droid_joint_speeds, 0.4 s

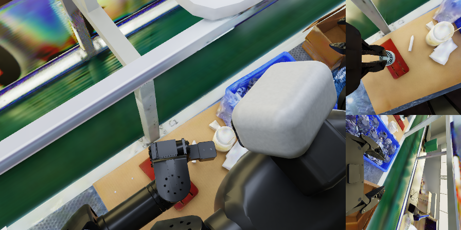R joints 18 -22 -67 -109 4 27 96, 269 -557 230, 73 38 -57, 47 -88 1, 92. L joints -42 47 -89 -139 -59 64 -97, 244 121 83, 1 0 -100, -88 47 -1, 11. Camera 40 251 1127, 31 -23 -92, -59 -81 0

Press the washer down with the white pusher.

[0.00, 0.00, 0.00, 0.00, 0.00, 0.00, 0.00, 0.00, -0.03, 0.01, -0.01, -0.01, 0.00, -0.05, -0.03, 0.84]
